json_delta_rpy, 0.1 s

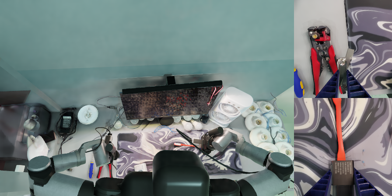R 278 -264 19, 4 29 -96, 99 -13 0, 37. L 199 298 80, 10 -1 -100, -3 -100 1, 15. Camera 60 54 1274, 41 2 -91, 1 -100 -2

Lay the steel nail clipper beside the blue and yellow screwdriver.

{"right": {"grip": 0.00}, "left": {"position": {"x": -7.3, "y": 26.5, "z": 0.1}, "grip": 0.00}}
